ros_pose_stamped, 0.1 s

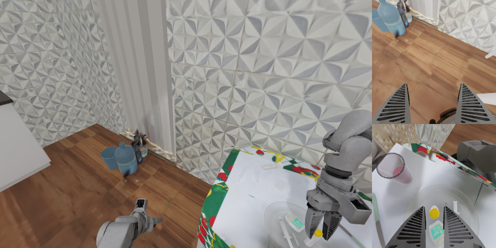R 281 -429 89, -29 2 -96, 7 100 0, 43. L 442 218 -152, 51 -2 -86, -1 -100 2, 119. Base. Camera 47 23 692, 84 1 -54, 0 -100 0
right_pose: {position: {x: 0.2813, y: -0.4295, z: 0.0893}, orientation: {x: -0.035, y: -0.988, z: -0.005, w: 0.149}}
right_gripper: {position: 0.0431}
left_pose: {position: {x: 0.4418, y: 0.2178, z: -0.1518}, orientation: {x: 0.965, y: -0.002, z: 0.262, w: 0.011}}
left_gripper: {position: 0.1190}
base: {forward: 0.0000, left: 0.0000, turn_left: 0.000}

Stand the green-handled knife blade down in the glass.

right_pose: {position: {x: 0.2799, y: -0.4284, z: 0.0921}, orientation: {x: -0.035, y: -0.988, z: -0.006, w: 0.151}}
right_gripper: {position: 0.0446}
left_pose: {position: {x: 0.4417, y: 0.2178, z: -0.1518}, orientation: {x: 0.965, y: -0.002, z: 0.262, w: 0.011}}
